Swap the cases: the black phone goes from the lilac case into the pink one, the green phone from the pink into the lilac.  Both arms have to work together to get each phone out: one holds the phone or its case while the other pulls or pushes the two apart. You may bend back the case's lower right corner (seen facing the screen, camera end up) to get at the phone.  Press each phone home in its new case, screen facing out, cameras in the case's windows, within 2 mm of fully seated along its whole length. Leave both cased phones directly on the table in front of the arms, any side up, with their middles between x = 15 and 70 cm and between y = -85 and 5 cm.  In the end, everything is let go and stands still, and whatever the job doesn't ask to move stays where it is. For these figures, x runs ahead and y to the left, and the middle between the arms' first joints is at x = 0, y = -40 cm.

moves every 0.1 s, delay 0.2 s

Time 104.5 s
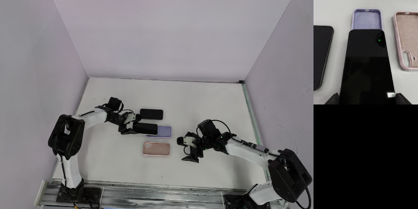C555 R533723334430571502496499400094 L473733371572569498498500400071

R513495492 L507494499
R510495493 L506494498
R510495493 L506493498499501497490
R510495494 L506494497499501497490
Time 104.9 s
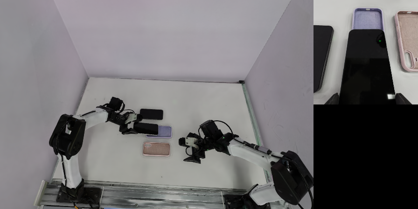C555 R535722333430571502496499400094 L474733372571570498498500400071

R510495494 L506494497499501497490
R508496495 L505494497
R505498495 L504494498
R502501496 L503495499
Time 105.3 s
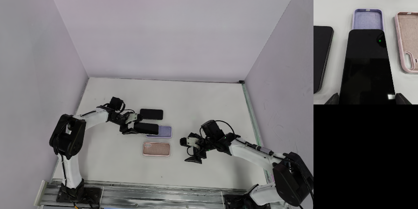C555 R537722332430571501496498400094 L475733372571570498498499400071

R501502498 L502495498
L502496498
L501497498
L500498499
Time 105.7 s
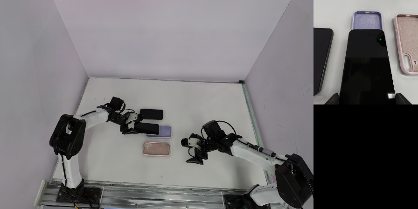C555 R538721331429571500496496400094 L475733372572569498498499400071

hold
hold
hold
hold
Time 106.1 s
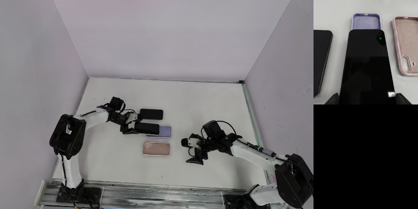C555 R538721331429571500496496400094 L476732371573568497497498400071

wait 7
L510499498499500501490
L520498497497500502490
L529499496496500503490
L535501497495499504490
L524506500496498504490
L517515501495496506490
L512523502494495506490
